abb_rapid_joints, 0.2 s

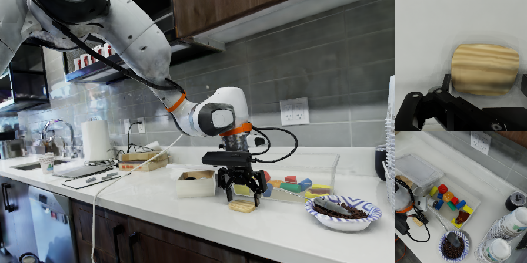R joints -10 30 -9 -109 8 143 -23, 610 -205 8, 5 -1 -100, 2 100 -1, 87. Camera 0 -520 279, 80 60 -6, 59 -80 -10
MoveAbsJ [-10.4,29.9,-8.8,-109.4,7.6,142.7,-22.9], vmax, fine, tool0;
g_MoveTo 87.3;

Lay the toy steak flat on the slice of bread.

MoveAbsJ [-9.6,24.3,-9.9,-109.9,6.2,137.6,-22.0], vmax, fine, tool0;
g_MoveTo 88.3;
